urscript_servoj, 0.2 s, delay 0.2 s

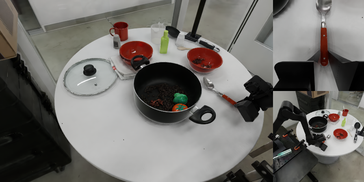R joints -36 138 52 21 -21 -33, 352 -178 23, 53 6 -85, 5 -100 -4, 13. Camera 289 348 519, 53 -37 -76, -57 -82 0
servoj([-0.6228, 2.4148, 0.9090, 0.3724, -0.3596, -0.5808])
rq_move(216)

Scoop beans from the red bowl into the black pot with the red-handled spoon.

servoj([-0.6180, 2.4359, 0.9167, 0.3858, -0.3498, -0.5805])
rq_move(255)
